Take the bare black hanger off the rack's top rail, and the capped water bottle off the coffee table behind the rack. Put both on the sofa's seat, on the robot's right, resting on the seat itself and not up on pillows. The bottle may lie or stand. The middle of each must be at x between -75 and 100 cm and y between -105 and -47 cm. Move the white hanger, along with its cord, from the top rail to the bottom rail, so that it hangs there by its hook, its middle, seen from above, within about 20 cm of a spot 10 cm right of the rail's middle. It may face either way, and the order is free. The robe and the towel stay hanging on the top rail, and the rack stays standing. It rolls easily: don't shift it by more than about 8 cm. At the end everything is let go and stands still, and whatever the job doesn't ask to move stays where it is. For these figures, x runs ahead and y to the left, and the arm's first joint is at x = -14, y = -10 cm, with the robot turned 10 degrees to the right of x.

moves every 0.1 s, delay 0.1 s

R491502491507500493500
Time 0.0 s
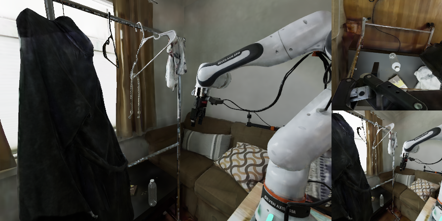C511 R542560435487599497439489422089e623472342

R482503482514501487500
R474506474521502481500
R471507470526502479500
R470513471528503480500
R470517475529504481500
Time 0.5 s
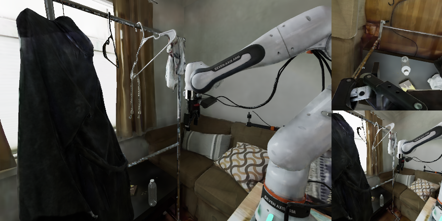C511 R533562425508598518440519423089e618472340

R465530481529506485500
R459541486529506487500
R455558497526507494500
R451570504522507500500
R451579515516507508500
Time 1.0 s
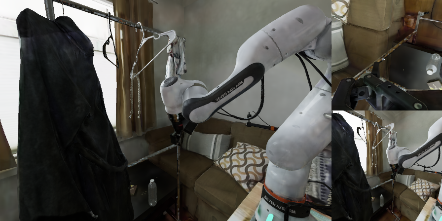C511 R519577417524582552441555441089e604472344

R452584521510507514500
R455586525505506519500
R458587527502506522500
R459588526501505523500
R460588526501505524500
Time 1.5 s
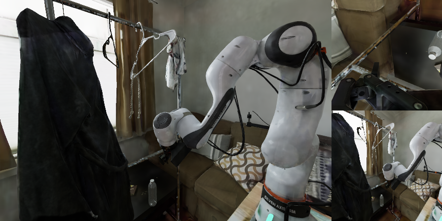C511 R506606425511578562428549451089e584475370

R461589525501505524500
R461590525501505524500
R460590524501504524500
R459590524502504524500
R460589524502504524500
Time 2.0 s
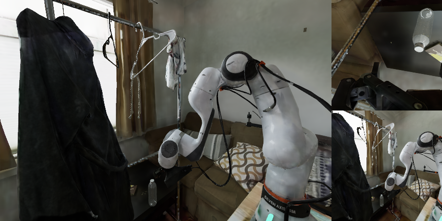C511 R494636435490576565415527455089e568492396

R460589526503504524500
R461588527504504524500
R461589528504504524500
R471565520503503517500
R480541513502502510500
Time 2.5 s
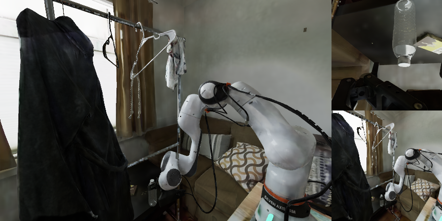C511 R483667443472568568409504459089e556515410

R487517507501501505500e495523507
R489500505501500503500e499507502
R492494504501500503500
R495494502
R498496501
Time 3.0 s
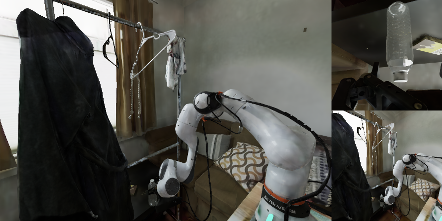C511 R480671445471566569408500461089e553525413

R501497501
R502498500
R502498500
R502499500
R503499500
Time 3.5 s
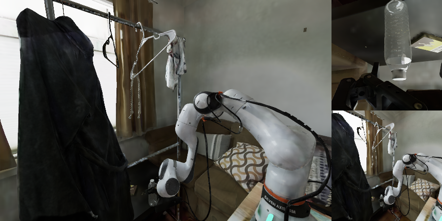C511 R480671445470566569408500461089e553525413

R503499499
R503499499
R502499499
R501499499
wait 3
R494513516
R488528531
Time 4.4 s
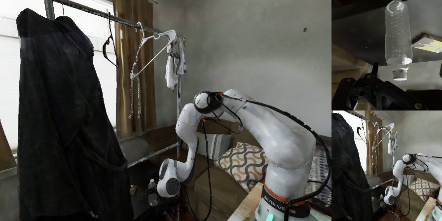C511 R480671445470566569408500461089e554527414

R482543545
R478558552e500571521
R479559544e501571519
R482554534498499497500
R486544522498499497500
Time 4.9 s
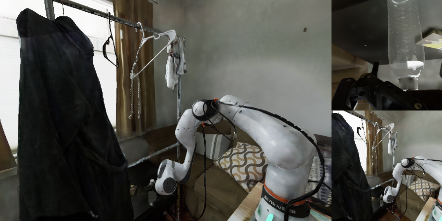C511 R476681461470564571408499462089e554536417

R486533513498498498500
R488524506498498498460
R490518503498498498460
R493515501499498498460
R494514500499498498460
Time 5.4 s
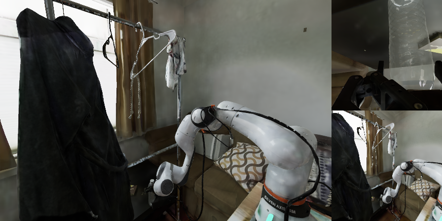C511 R473685465470564571407498462066e554544419

R495515499499498497460
R496515499498498497460
R498515499498498498460
R499515498498499498460
R501515497498500499460
